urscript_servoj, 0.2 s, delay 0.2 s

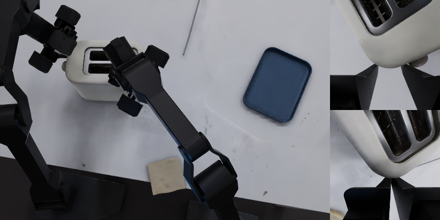R joints 46 125 113 -62 13 -28, 365 79 140, 36 5 -93, 89 -30 33, 0. L joints 17 120 108 -74 17 126, 416 323 143, 14 -27 -95, -92 31 -23, 43. Camera 78 -39 917, 27 6 -96, 21 -98 0
servoj([0.8110, 2.1745, 1.9720, -1.0757, 0.2297, -0.4931]) # right
rq_move(255) # right
servoj([0.2978, 2.0980, 1.8873, -1.2994, 0.3038, 2.2068]) # left
rq_move(129) # left

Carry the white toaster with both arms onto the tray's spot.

servoj([0.8231, 2.1937, 2.0474, -1.1211, 0.2247, -0.4901]) # right
servoj([0.2799, 2.1015, 1.9136, -1.3315, 0.3154, 2.1926]) # left
rq_move(126) # left
